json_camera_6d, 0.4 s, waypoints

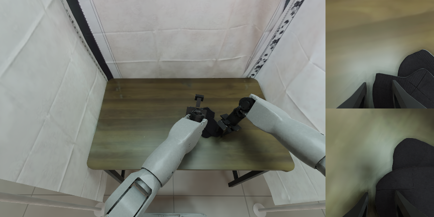R 302 129 846, -41 71 57, -54 -69 48, 33. L 188 18 923, 17 -16 97, 97 18 -14, 33. Base. Head 0 56. Camera 797, 0 -56 -83
{"right": {"position": [0.302, 0.129, 0.846], "rotation": [-0.734, 0.107, -0.671, -0.539, -0.692, 0.480], "gripper": 0.033}, "left": {"position": [0.188, 0.018, 0.923], "rotation": [0.149, -0.972, -0.184, 0.974, 0.176, -0.144], "gripper": 0.033}, "base": [0.000, 0.000, 0.000], "head": [0.000, 0.974]}

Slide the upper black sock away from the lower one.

{"right": {"position": [0.302, 0.126, 0.846], "rotation": [-0.735, 0.106, -0.670, -0.537, -0.693, 0.480], "gripper": 0.040}, "left": {"position": [0.185, 0.015, 0.923], "rotation": [0.149, -0.971, -0.187, 0.975, 0.176, -0.136], "gripper": 0.040}, "base": [0.000, 0.000, 0.000], "head": [0.000, 0.975]}
